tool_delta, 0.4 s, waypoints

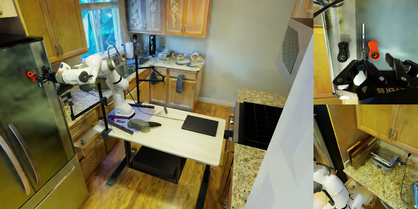R -753 458 1140, -95 12 28, -29 0 -96, 46. Camera 1090, 0 50 86, 100 0 0

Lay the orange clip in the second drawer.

R500499565506500501501
